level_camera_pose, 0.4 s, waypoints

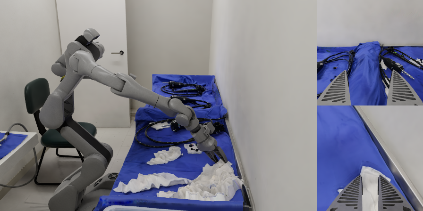R 324 794 1331, 59 80 9, 67 -42 -61, 44. L -52 653 1984, 93 36 -10, -11 0 -99, 119. Camera 835, 0 34 94, 100 0 0
R581698583559580509567458439044 L487663746593536490489500401119

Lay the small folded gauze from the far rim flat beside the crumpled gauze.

R575682583559580508567457439042
